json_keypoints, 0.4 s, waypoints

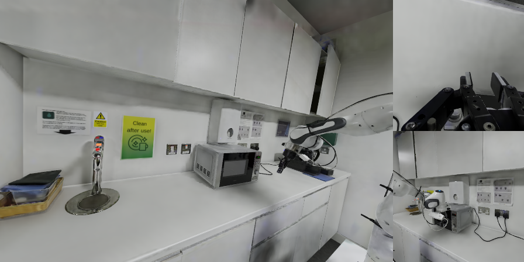R 487 -96 158, 23 18 -96, -22 97 13, 32. Camera -21 912 461, 85 -51 -9, -50 -86 11
{"arm": {"points": [459.5, -117.4, 272.5, 492.7, -120.6, 154.3, 481.1, -70.4, 161.1]}}

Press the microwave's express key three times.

{"arm": {"points": [464.5, -105.1, 304.2, 528.7, -105.1, 202.3, 527.1, -84.8, 203.4]}}
